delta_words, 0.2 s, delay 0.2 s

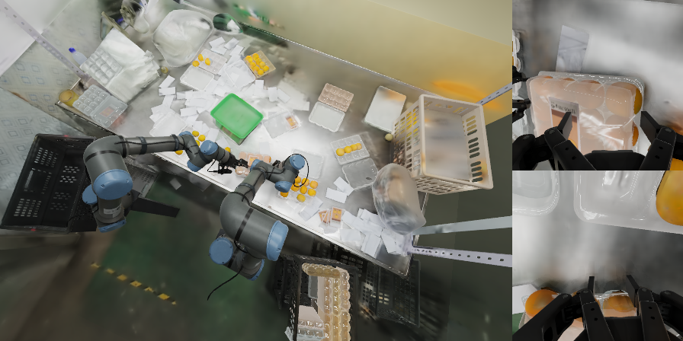R 91 1202 343, -36 93 6, -15 1 -99, 43. L -91 1173 379, 49 87 -7, -86 50 12, 87. Camera 1223, 0 96 29, 100 0 0

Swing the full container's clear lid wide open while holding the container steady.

R right 7 down 1 away 1 ccw 4 close 1 L right 7 near 14 ccw 4 close 1
